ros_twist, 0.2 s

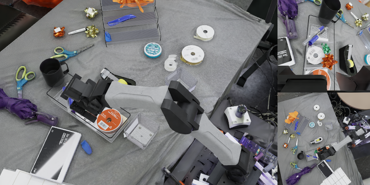R 526 84 104, 50 -27 -82, 4 -94 33, 71. Camera 55 479 1151, 32 -43 -85, -80 -59 0

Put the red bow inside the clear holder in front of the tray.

twist: {linear: {x: 0.006, y: 0.001, z: -0.007}, angular: {x: 0.01, y: 0.02, z: 0.00}}
gripper: {position: 0.072}
